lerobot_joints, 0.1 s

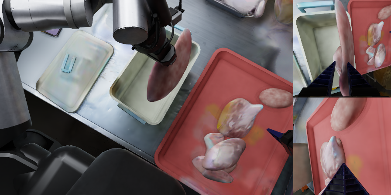R joints -33 -63 9 -55 -104 79 -97, 439 -390 69, 38 56 -74, -13 -76 -64, 0. L joints -114 65 -83 -95 115 73 41, 412 69 270, 16 -29 -94, -16 -95 26, 31. Camera 176 -3 914, 17 10 -98, 49 -87 0
{"right_j1.pos": -33.1, "right_j2.pos": -63.5, "right_j3.pos": 9.1, "right_j4.pos": -55.5, "right_j5.pos": -104.2, "right_j6.pos": 79.3, "right_j7.pos": -96.9, "right_grip.pos": 0, "left_j1.pos": -113.9, "left_j2.pos": 64.9, "left_j3.pos": -82.5, "left_j4.pos": -94.9, "left_j5.pos": 115.5, "left_j6.pos": 72.6, "left_j7.pos": 40.7, "left_grip.pos": 30}

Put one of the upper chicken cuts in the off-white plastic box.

{"right_j1.pos": -33.1, "right_j2.pos": -63.5, "right_j3.pos": 9.1, "right_j4.pos": -55.5, "right_j5.pos": -104.2, "right_j6.pos": 79.2, "right_j7.pos": -96.9, "right_grip.pos": 0, "left_j1.pos": -112.8, "left_j2.pos": 66.0, "left_j3.pos": -83.6, "left_j4.pos": -97.2, "left_j5.pos": 113.8, "left_j6.pos": 71.3, "left_j7.pos": 40.6, "left_grip.pos": 0}
